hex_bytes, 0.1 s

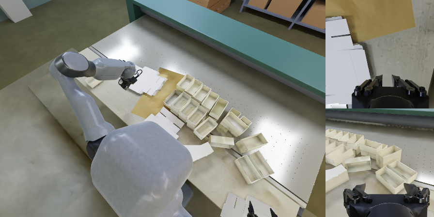R 442 832 -13, 26 57 78, 95 1 -32, 89. L -275 940 744, -20 95 24, -64 6 -76, 23. Camera 1092, 0 86 52, 100 0 0

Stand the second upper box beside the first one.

80080080080080080000093578377D7FC8127F7B94
